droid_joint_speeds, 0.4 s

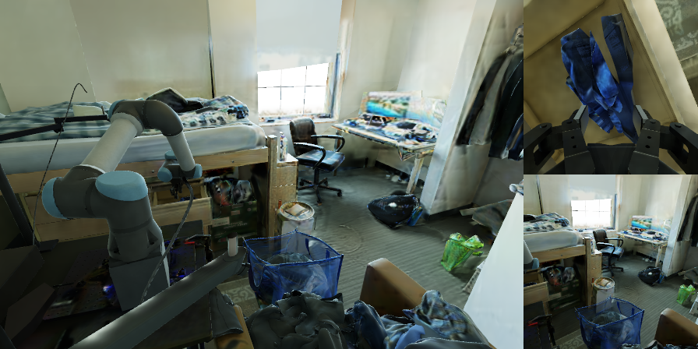R joints -113 -24 82 -161 -85 97, 750 -154 727, 24 -1 -97, -85 49 -21, 51. Camera -711 -129 1434, 85 -35 -39, -38 -93 0

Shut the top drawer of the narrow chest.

[-0.05, -0.12, 0.19, -0.13, 0.03, -0.22, 0.29]
